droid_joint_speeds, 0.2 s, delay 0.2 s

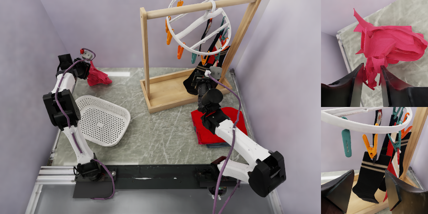R joints 30 64 48 30 36 -9, 369 -209 368, 98 -11 19, -12 -99 2, 52. L joints 18 123 100 -15 22 36, 571 438 145, 82 -15 -56, -35 -89 -28, 28. Camera -176 5 957, 52 -2 -85, 0 -100 2

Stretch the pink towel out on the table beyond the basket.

[0.00, 0.00, 0.00, 0.00, 0.00, 0.00, 0.39, -0.25, -0.13, -0.01, 0.16, -0.78, -0.58, 1.00]
